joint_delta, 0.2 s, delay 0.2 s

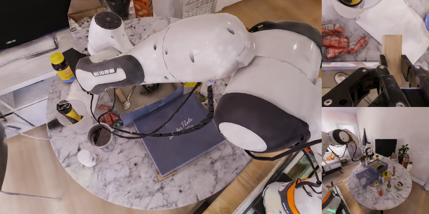R joints 18 43 -4 -88 21 150 96, 761 221 195, 29 24 -93, 95 -16 26, 26. Camera 240 320 884, 35 -28 -89, -65 -76 -1

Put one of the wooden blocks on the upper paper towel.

R518578488571495532532475
